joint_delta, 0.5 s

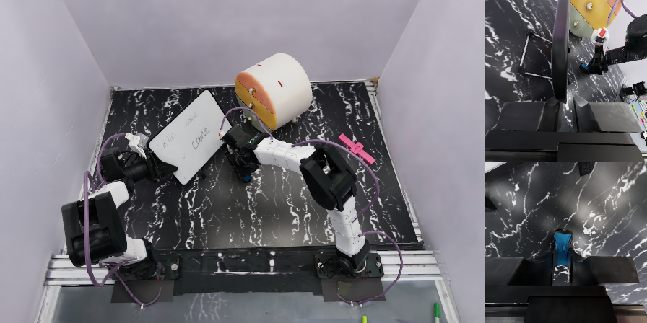R joints 45 120 85 -33 3 10, 322 15 19, 32 23 -92, 58 -81 0, 21. L joints 19 80 28 15 62 -4, 305 249 99, 64 -72 -27, -50 -65 57, 15. Camera -187 11 955, 51 0 -86, -1 -100 -1

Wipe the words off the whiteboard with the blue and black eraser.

R501489514476500500479 L500500500501500501485
